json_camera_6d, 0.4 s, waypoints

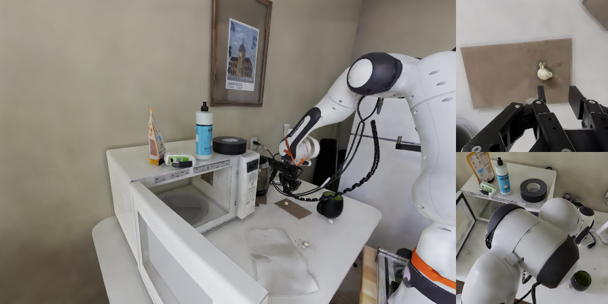R 317 215 1005, -4 96 28, -48 -26 84, 35. Camera 544, 4 -96 -28
{"arm": {"position": [0.317, 0.215, 1.005], "rotation": [-0.878, 0.098, -0.468, -0.476, -0.263, 0.839], "gripper": 0.035}}

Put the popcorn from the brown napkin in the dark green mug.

{"arm": {"position": [0.317, 0.218, 1.003], "rotation": [-0.880, 0.095, -0.465, -0.473, -0.262, 0.841], "gripper": 0.034}}
